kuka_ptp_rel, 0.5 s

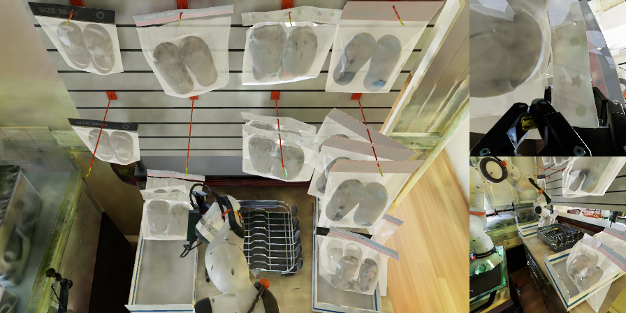R joints -10 19 23 -114 132 154 -40, 715 193 208, 76 55 -34, 48 -11 87, 47. Camera -16 2 1504, 59 2 -80, 3 -100 0

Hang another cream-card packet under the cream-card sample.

PTP_REL {A1 0.02, A2 -0.96, A3 0.05, A4 -0.19, A5 -0.65, A6 0.37, A7 1.25}
GRIP(6.3)
